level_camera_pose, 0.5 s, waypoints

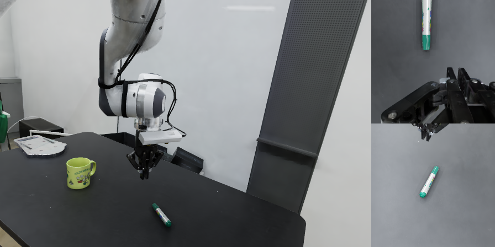R -92 418 729, 3 100 -8, -83 -2 -56, 11. Camera 549, 4 28 96, 99 -13 0
R477605432503600492417498444011

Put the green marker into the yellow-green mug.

R486614434517595473417500445078
